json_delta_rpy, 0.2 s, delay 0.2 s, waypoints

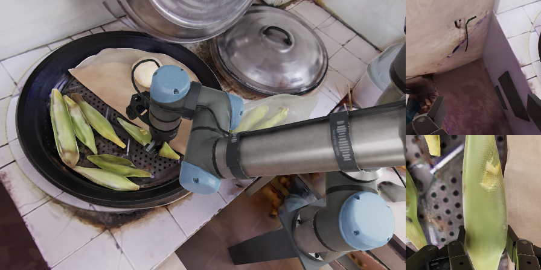R 382 -130 35, 2 2 -100, 56 -83 -1, 43. L 375 527 420, 48 -3 -87, -2 -100 2, 88. Camera 71 0 756, 38 -32 -87, -37 -91 18

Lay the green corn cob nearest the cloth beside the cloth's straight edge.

{"right": {"position": {"x": 0.0, "y": 0.0, "z": -16.0}, "grip": 0.04}}
